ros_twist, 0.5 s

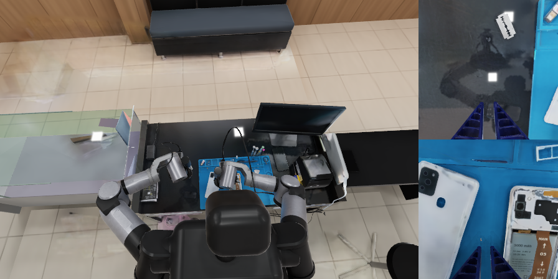R 325 -58 39, 17 2 -99, 8 -100 0, 12. L 360 181 111, 17 1 -98, 1 -100 0, 14. Camera 30 36 1225, 45 -1 -89, -5 -100 -1

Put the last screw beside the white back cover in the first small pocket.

right_twist: {linear: {x: -0.005, y: 0.010, z: -0.036}, angular: {x: -0.01, y: 0.03, z: -0.01}}
right_gripper: {position: 0.013}
left_twist: {linear: {x: 0.000, y: 0.000, z: 0.000}, angular: {x: 0.00, y: 0.00, z: 0.00}}
left_gripper: {position: 0.013}
